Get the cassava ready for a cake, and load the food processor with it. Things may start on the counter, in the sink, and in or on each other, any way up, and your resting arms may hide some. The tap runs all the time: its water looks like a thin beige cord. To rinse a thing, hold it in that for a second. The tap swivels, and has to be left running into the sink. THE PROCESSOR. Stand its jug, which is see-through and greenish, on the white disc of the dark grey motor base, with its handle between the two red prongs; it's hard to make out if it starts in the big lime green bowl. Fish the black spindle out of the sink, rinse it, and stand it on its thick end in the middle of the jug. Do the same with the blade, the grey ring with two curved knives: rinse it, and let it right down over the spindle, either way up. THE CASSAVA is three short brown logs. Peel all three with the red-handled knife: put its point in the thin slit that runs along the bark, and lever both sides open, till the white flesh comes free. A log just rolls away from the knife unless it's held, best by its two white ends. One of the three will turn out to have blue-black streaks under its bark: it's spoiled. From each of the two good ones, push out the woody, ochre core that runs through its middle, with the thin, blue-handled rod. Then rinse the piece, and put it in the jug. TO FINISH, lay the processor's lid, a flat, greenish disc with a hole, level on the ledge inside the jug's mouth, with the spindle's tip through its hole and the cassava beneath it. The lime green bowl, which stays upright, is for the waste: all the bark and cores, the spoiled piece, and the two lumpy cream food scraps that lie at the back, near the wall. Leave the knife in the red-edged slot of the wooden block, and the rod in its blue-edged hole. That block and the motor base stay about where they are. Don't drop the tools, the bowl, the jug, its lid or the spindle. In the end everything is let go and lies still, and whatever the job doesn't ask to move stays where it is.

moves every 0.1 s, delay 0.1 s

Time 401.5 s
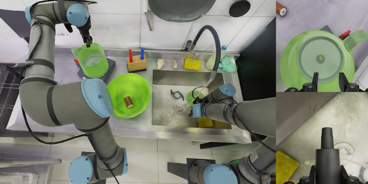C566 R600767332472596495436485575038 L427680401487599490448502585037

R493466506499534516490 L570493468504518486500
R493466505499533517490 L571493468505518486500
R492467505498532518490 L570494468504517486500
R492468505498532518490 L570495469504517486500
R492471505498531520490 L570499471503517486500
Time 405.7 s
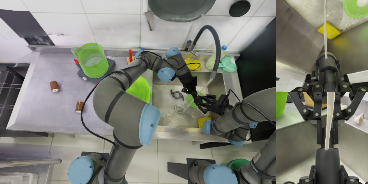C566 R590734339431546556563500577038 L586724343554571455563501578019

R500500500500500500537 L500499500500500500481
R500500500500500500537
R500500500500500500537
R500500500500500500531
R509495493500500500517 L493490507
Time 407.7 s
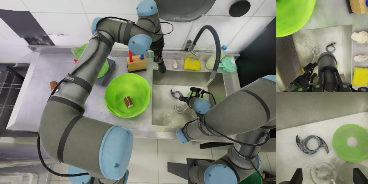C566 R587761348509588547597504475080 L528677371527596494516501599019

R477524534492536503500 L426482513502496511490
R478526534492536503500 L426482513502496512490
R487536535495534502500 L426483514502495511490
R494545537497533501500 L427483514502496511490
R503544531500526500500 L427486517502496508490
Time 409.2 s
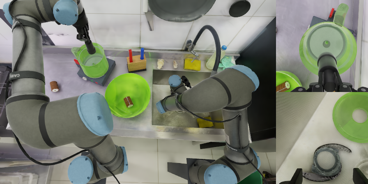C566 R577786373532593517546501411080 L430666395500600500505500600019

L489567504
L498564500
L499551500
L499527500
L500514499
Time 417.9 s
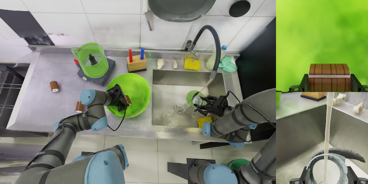C566 R592738337436553555565500576059 L479728334553582523541500409065

R477490508496502496490 L467437517500508500490
R456481516492504493490 L461444519500509500490
R445477520490505491490 L458452519500510500490
R436472522488505490490 L448468518500510500490
R437472522489505490490 L442480518500510500490
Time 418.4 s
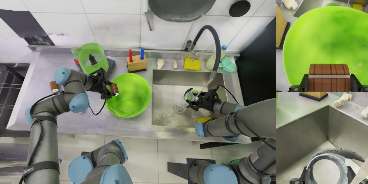C566 R576732342444564552569502572059 L462702342555582516528500404065

R437469523490505491490 L439500516500510500490
R437467523491505492490 L442512515500510500490
R438464523492504493490 L455532511500509500490
R440463523493504494490 L466543509500507500490
R441461523495503495490 L482560504500506500490
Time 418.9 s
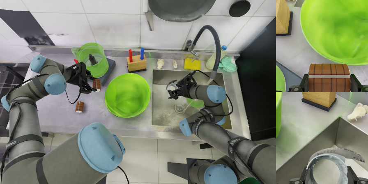C566 R547718351457578545574503567059 L438705348557582508513501401064

R441460522495503496490 L490569502499505499490
R441459523495502496490 L496570499499504499490
R441459523495502496490 L496563500499503500490
R440464524496502496490 L498545499
R438469523496502496490 L500532499
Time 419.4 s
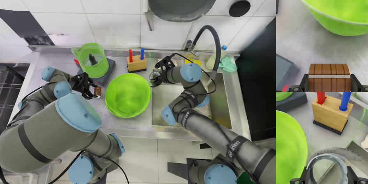C566 R520700361464584540577503564059 L433733349557582504506500400064

R436478525496502496490 L501515499
R434482526496502496490 L501507499
R433489527497502497490
R432490527497502497490
R432492527497502497490
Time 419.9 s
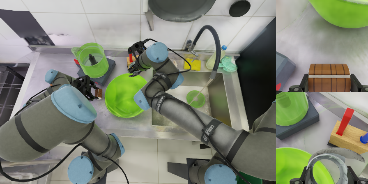C566 R490690371470588536579502561059 L433739349557582503506500400064

R431491528497502497490
R431492528497501497490
R431492528497501497490
R431492527497501497490
R432492527497502497490
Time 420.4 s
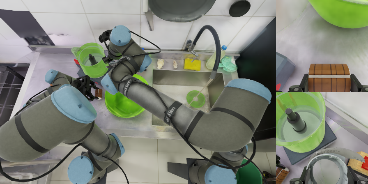C566 R459686382475591532581501559059 L433739348557582503506500400064

R435495526497502497490
R439497526497501498490
R451506523
R460513521
R474516515
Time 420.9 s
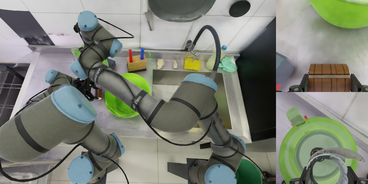C566 R432685393479593529582501558059 L433739348557582503506500400064

R479513512
R490507506
R495503503
hold
hold
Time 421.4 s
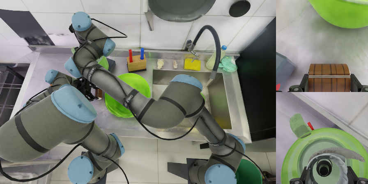C566 R425689396479593529582501558059 L433739348557582503506500400064

hold
R499509499
R498518498
R499525498498501498490
R500523499497501497490
R500522500495500497490
R500523500495500497490
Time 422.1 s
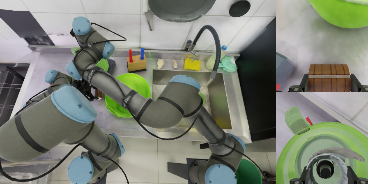C566 R425697396481595527582500557059 L433739348557582503506500400064

R500518501496500498490
R501517501
R501516501
R501516501499500499490
R500515501
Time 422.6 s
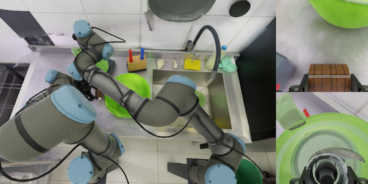C566 R425705396484596523582500557059 L433739348557582503506500400064

R500516500498500499490
R500510500
R501506500
hold
hold
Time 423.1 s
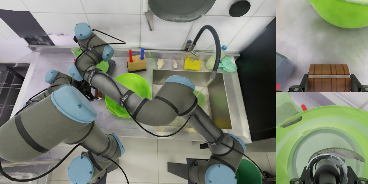C566 R425709396485597521582501557059 L433739348557582503506500400064

hold
R500501500500500500514
R500500500500500500506
R500500500500500500506
hold
R500493500
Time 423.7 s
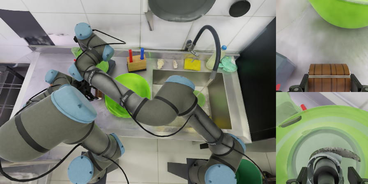C566 R425709396485597521582501557066 L433739348557582503506500400064

R500485500
R501466499502500501500
R503453498503500502500
R508439496505500503500
R512433493506501504500
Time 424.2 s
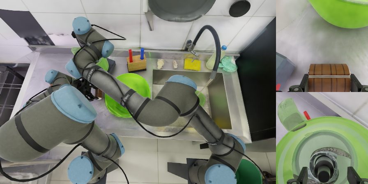C566 R426698396483596523582501557065 L433739348557582503506500400064

R532448492501505501474
R548468491495510498474
R566488492488514495475
R571494491486515494491
R574500496486515494500
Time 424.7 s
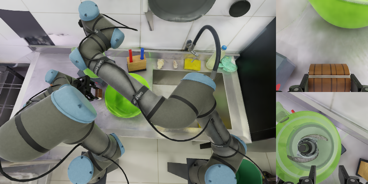C566 R441681393486597522587501549039 L433739348557582503506500400064

R574503500487515495500
R573508508489515496500
R572510512490514497500
R558510513493511497500
R545508511495508498500
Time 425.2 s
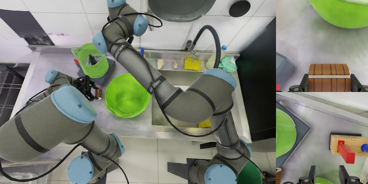C566 R477684396498600503597501525039 L433739348557582503506500400064

R522503505498504499500
R510502502
hold
hold
hold
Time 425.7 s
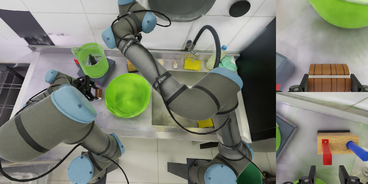C566 R486686398500600500598500520039 L433739348557582503506500400064

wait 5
R500506502
R500512504
R501526506
R502538506
R502538504
R501531502
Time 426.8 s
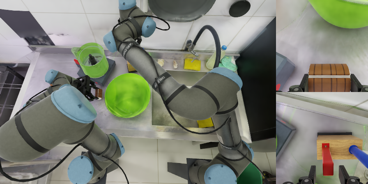C566 R485694400499600500598501520039 L433739348557582503506500400064

R500518501
R501510501
R501503501500499500460
R501502500500499500460
R501502500500500500460
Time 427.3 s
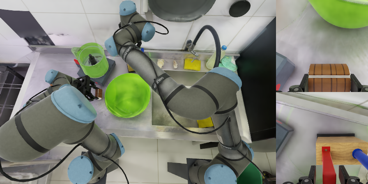C566 R485700400499600500598501520031 L433739348557582503506500400064

R500500500500500500476
R500500500500500500481
R500500500500500500481
R500491500500500500481
R500481500
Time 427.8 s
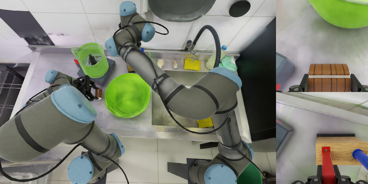C566 R485701400499600500598501520019 L433739348557582503506500400064

R500464501
R500454501
R500448501
R500450500
R493458483499500502490
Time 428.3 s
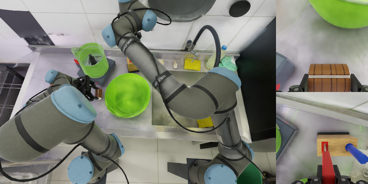C566 R486683400499600500598501520019 L433739348557582503506500400064

R486465467499500505490
R476476447497500508490
R471477442497501510490
R466485437495502510490
R463488438493504510490
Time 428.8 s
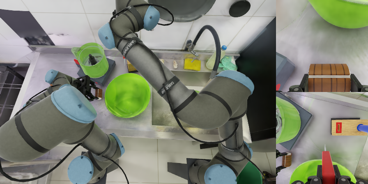C566 R478669382490599496598511519019 L433739348557582503506500400064

R459492442492505509490
R456494445491505509490
R450502461491505506490
R444509476491506504490
R454520494492504501490
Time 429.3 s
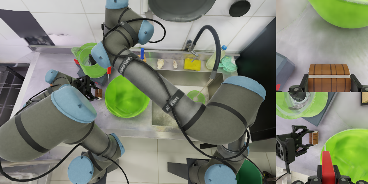C566 R459667359477596485597525509019 L433739348557582503506500400064

R467528499493502499490
R480534504495499497490
R482534505495499497490
R484535505496498497490
R485534505496499498490
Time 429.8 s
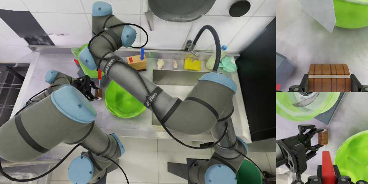C566 R446680359479595476597523505019 L433739348557582503506500400064

R487533503
R487532500
R491520499
R496510499
hold
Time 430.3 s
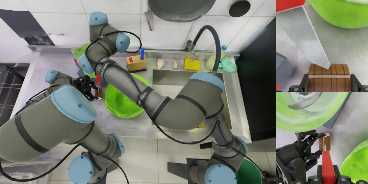C566 R441692360481594474598521505019 L433739348557582503506500400064

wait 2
R497505498
R495508497
R495511497
R496511497
R497510498
R498508498
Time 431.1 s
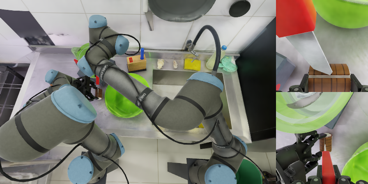C566 R440695359481594474598521505019 L433739348557582503506500400064

R499507499
R500507499
R504504500500500498490
R508502500500500497490
R509500500500500493490
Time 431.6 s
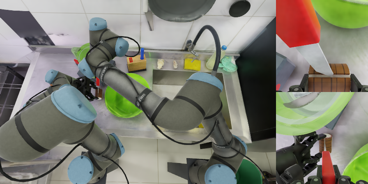C566 R440698358482595473598520505019 L433739348557582503506500400064

R507498501500500491490
R506500501500500488490
R505504501500500488490
R503504500500500492490
R502502500500500496490
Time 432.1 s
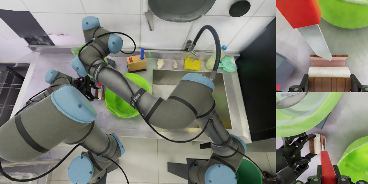C566 R443698358494596474600507505019 L433739348557582503506500400064

hold
hold
hold
hold
R495497500500500506490
R489495500500500512490
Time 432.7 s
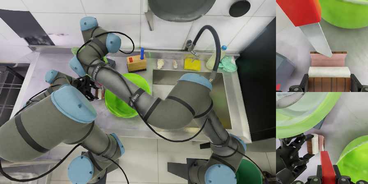C566 R443698358497596474600504505019 L433739348557582503506500400064

R490495500500500516490
R496497500500500515490
R501500500500500513490
R500500500500500511490
R500500500500500510490
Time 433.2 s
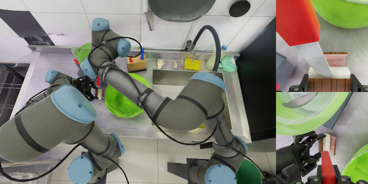C566 R441698358477594473597525504019 L433739348557582503506500400064

R500501500500500509490
R500502499500500509490
R498502499500500510490
R499503499500499511490
R499503500500499511490
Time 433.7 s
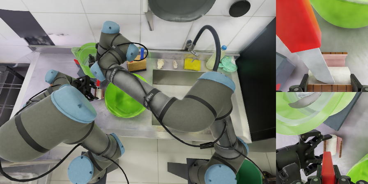C566 R441700358464589472592538504019 L433739348557582503506500400064

R499505500500500511490
R498506500500500512490
R499503499500500508490
R499499499500500504490
R499496499
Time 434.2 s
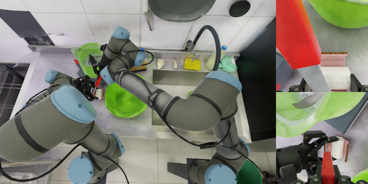C566 R441703358452583472586551504019 L433739348557582503506500400064

R499497499
R499497499
R499497499
R499498499
hold
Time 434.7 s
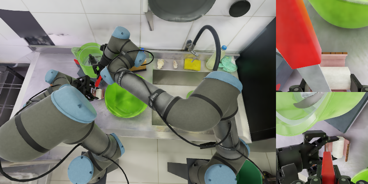C566 R441702358452583472586551504019 L433739348557582503506500400064

hold
hold
hold
R500488500500500497490 L500500500500500500517
R500477500500500493490 L500500500500500500517
R504469481501499488490 L493491500500500500517
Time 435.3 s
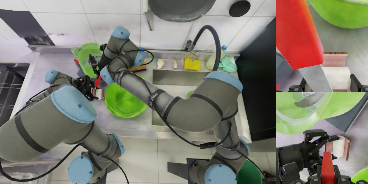C566 R441700358453584472587550504019 L433739348557582503506500400066

R508471462501499486490 L487482500500500500515
R512474441501499483490 L472468498501501499500
R513477436500499482490 L465462495
R512481444500499485490 L450473481501502496500
R510485457500499488490 L444490469500503493500
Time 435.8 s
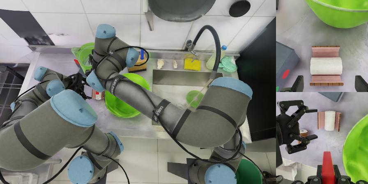C566 R444688338474592472596529506019 L424729346559581503505500400081

R506493479501500494490 L436505459500504490500
R503498491501500497490 L436507458500504490500
R501501501 L447507464500503492500
R501502502 L458505471500503493500
R501502502 L479503485500502496500
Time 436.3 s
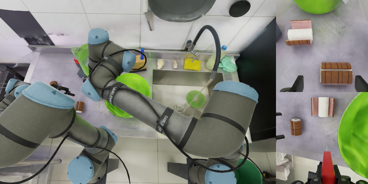C566 R446685329481594473597522507019 L399729329569572500499500400081

R501501501 L490501494
hold
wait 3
L505505500
L510510499
L520518498
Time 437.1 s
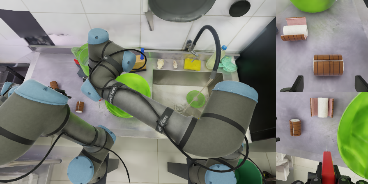C566 R447685329481594473597521507019 L396731327571570499498500400081

L524522497
L523521498
L518517499
L510509500
L505504499
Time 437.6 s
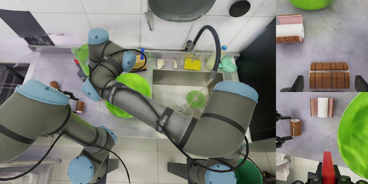C566 R447685330481594473597521507019 L404739326571570499498500400081

L500501499499499500460
L500500499499500500460
L500500500500500500460
L500500500500500500460
L500500500500500500460
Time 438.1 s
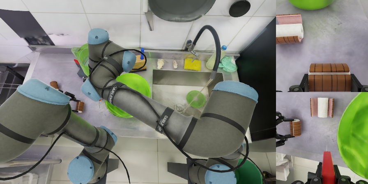C566 R447685330481594473597521507019 L405739326571570498498500400064

L500500500500500500460
L500500499500500500460
hold
L504496499
L509492498
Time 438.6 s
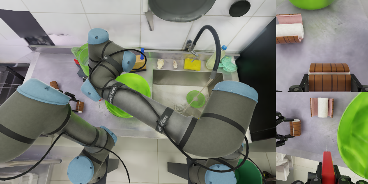C566 R447685330481594473597521507019 L405739326571570499499500400064

L522490495500498500490
L532490493500497500490
R495501501 L542495490500496500490
R489502501 L545499489501496500490
R483507501 L547503488501496500490
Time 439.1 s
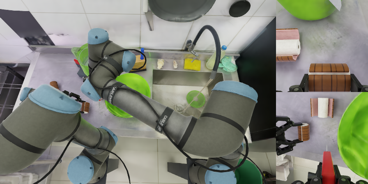C566 R446685330481594473597521507019 L417736323571570501502499400064

R480511500 L546502489500496500490
R483517500 L534506492
R487520500 L522510495500498500490
R494515499 L508508499
R498508499 L504503499
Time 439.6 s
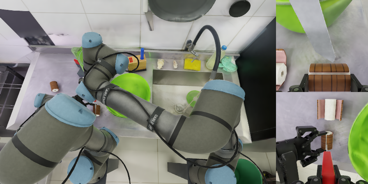C566 R439691330481594473597521507019 L433739320571570505507500400064

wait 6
R500504500
R500508500
R499510501
R499510501
R499510501
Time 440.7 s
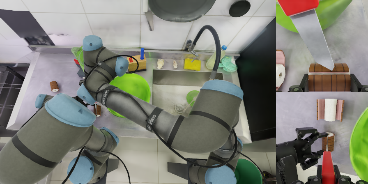C566 R439694330481594473597522507019 L434739320571570505507500400064

R500509500
R500508500
R500507500
R505506500
R510504501499500498490
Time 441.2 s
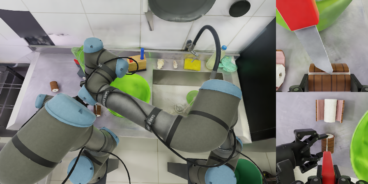C566 R438697330481594473597522507019 L434739320571570505507500400064

R513502501500500497490
R512501501500500496490
R509499501500500494490
R507498500500500491490
R505500501500500489490
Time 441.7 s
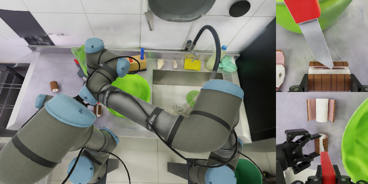C566 R443698330487595473599516507019 L434739320571570505507500400064

R505504500501500488490
R503504501500500492490
R501502500500500496490
hold
hold
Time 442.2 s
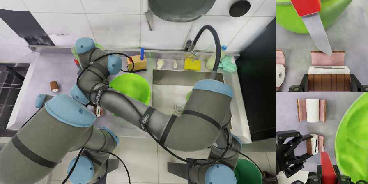C566 R444698330498597474600504507019 L434739320571570505507500400064

hold
R492497500500501502490
R484494500500501504490
R483495500500500509490
R488499500500500512490
R495502499499500512490
R496500500499500510490
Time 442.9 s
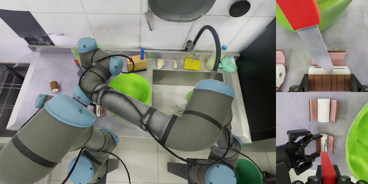C566 R439698330488596473599514507019 L434739320571570505507500400064

R496500500500500509490
R496500500500500509490
R496502499500500510490
R495502499499500510490
R495504499500500511490
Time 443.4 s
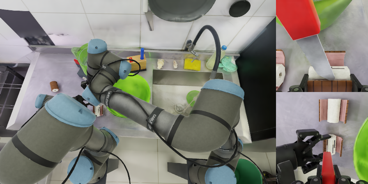C566 R438699330474593472596528506019 L433739320571570505507500400064

R495505500500500511490
R497504500500500508490
R499500500500500503490
R499497500
R499498500
